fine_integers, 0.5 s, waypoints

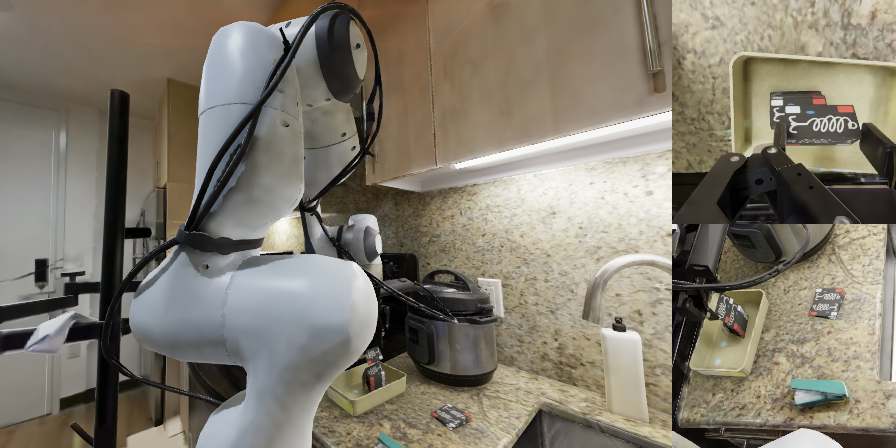R 395 250 122, 1 -4 -100, -100 -5 0, 55. Camera -100 -287 404, 59 80 6, 81 -59 -4
39488,24980,12161,22525,-21532,500,5538

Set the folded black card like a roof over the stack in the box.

40756,26035,12161,22458,-21032,932,5209
